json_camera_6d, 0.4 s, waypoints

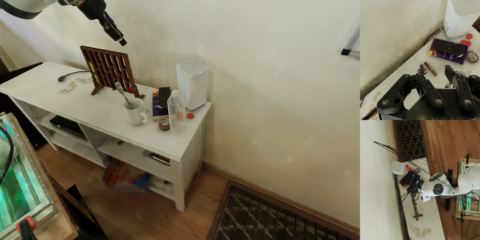R -218 -302 679, 38 37 85, 41 75 -52, 49. Camera 570, -4 -71 -70
{"arm": {"position": [-0.218, -0.302, 0.679], "rotation": [0.827, -0.547, -0.130, 0.415, 0.750, -0.515], "gripper": 0.049}}

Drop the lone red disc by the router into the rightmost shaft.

{"arm": {"position": [-0.072, -0.254, 0.626], "rotation": [0.959, -0.109, -0.261, -0.046, 0.850, -0.525], "gripper": 0.049}}
